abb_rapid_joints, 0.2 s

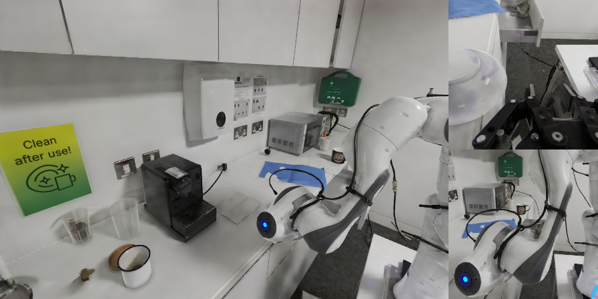R joints 15 11 25 -130 -37 86 -27, 348 91 48, -15 -86 -49, -99 11 10, 41. Camera 187 778 602, 63 -69 -36, -74 -68 0
MoveAbsJ [15.0,11.3,25.3,-129.8,-37.4,86.4,-27.4], vmax, fine, tool0;
g_MoveTo 40.6;

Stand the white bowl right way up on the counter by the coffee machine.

MoveAbsJ [19.8,21.2,24.8,-126.0,-45.3,76.0,-22.7], vmax, fine, tool0;
g_MoveTo 38.6;
